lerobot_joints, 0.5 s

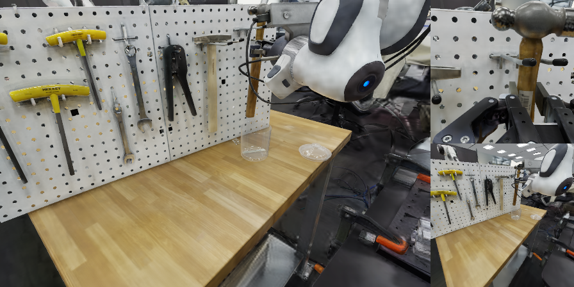R joints 5 8 9 -157 -145 98 -11, 558 -18 313, 93 -37 7, -37 -93 -1, 24. Camera 116 529 395, 66 -57 -49, -66 -75 -3
{"j1.pos": 4.6, "j2.pos": 8.5, "j3.pos": 8.7, "j4.pos": -156.6, "j5.pos": -144.6, "j6.pos": 97.9, "j7.pos": -10.6, "grip.pos": 28}

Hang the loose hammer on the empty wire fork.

{"j1.pos": 3.3, "j2.pos": 12.9, "j3.pos": 7.4, "j4.pos": -150.9, "j5.pos": -146.3, "j6.pos": 102.3, "j7.pos": -11.3, "grip.pos": 0}
